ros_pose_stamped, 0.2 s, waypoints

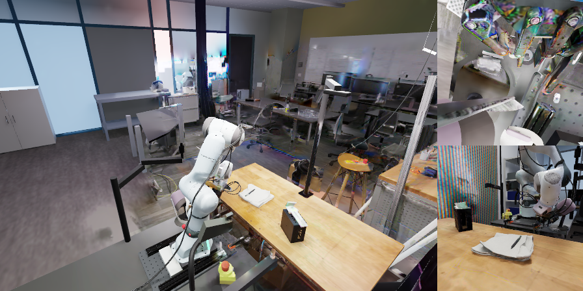R 183 206 24, -61 -22 -76, 33 -94 0, 23. Camera -402 -784 1000, 51 76 -40, 83 -56 0
pose: {position: {x: 0.1834, y: 0.2058, z: 0.0240}, orientation: {x: 0.926, y: 0.159, z: -0.339, w: 0.058}}
gripper: {position: 0.0234}

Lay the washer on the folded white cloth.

pose: {position: {x: 0.1804, y: 0.2014, z: 0.0338}, orientation: {x: 0.923, y: 0.160, z: -0.345, w: 0.061}}
gripper: {position: 0.0000}
